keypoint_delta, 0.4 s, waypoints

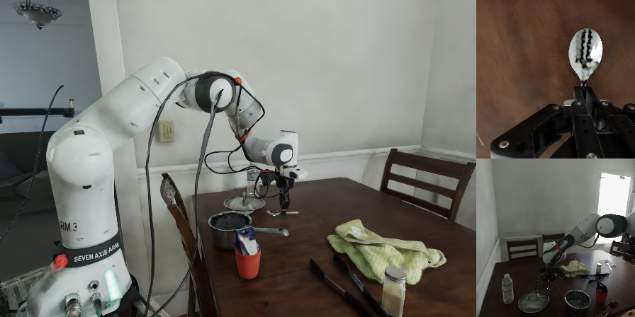R 177 465 1012, -5 100 1, 2 -1 100, 8. Camera 498, -1 22 98, 100 3 0

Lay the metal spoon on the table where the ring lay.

R504516508510501506510501490
